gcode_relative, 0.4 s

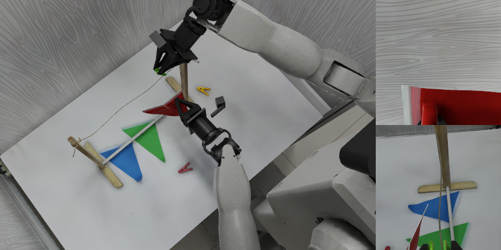R 562 90 496, -2 81 -59, 100 -3 -8, 15. L 494 83 357, 99 2 -16, -16 0 -99, 9. Camera 231 261 1376, 18 -15 -97, -63 -78 0

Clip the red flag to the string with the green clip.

T1 G91 G1 X0.0 Y0.0 Z0.0 A0.0 B0.0 C0.0 S11.2
T2 G91 G1 X1.1 Y2.6 Z17.2 A0.6 B-4.2 C-0.3 S0.0
